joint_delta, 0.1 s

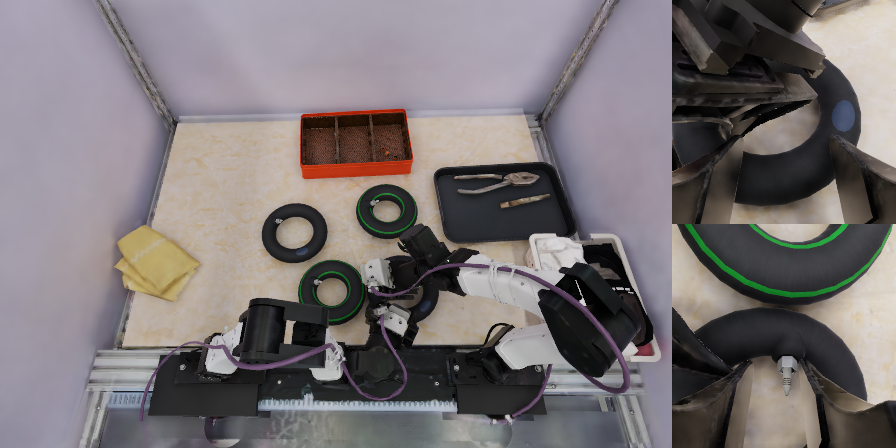R joints 42 78 32 -11 -28 -54, 181 -70 46, 3 68 -73, 97 15 19, 35. L joints -94 123 41 71 -65 -11, 127 -101 54, 88 -47 -10, -47 -88 2, 65. Camera -160 10 979, 48 4 -88, 1 -100 -4

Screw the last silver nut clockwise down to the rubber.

R507488495517513485499 L499512485451513492500
